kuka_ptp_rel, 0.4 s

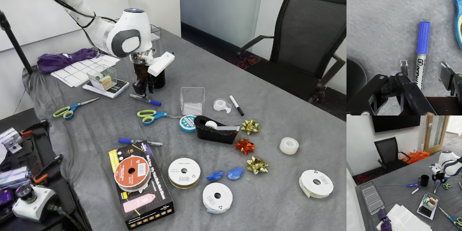R joints -14 38 14 -113 -18 150 -104, 602 8 43, 0 0 -100, -90 -43 0, 48. Camera 264 -724 629, 40 63 -67, 82 -57 -6

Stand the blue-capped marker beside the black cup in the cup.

PTP_REL {A1 0.04, A2 0.04, A3 -0.02, A4 0.02, A5 -0.04, A6 0.03, A7 0.08}
GRIP(47.7)
